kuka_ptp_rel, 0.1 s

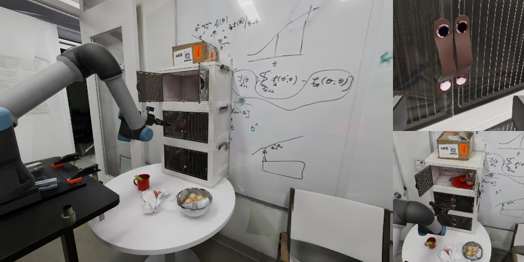R joints -175 -36 100 -223 -118 10, 750 78 437, 86 -41 -31, -43 -90 1, 76. Camera -22 -668 609, 81 55 -20, 56 -83 0

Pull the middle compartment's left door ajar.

PTP_REL {A1 0.28, A2 1.57, A3 -1.95, A4 -1.20, A5 -1.26, A6 -0.73}
GRIP(35.5)
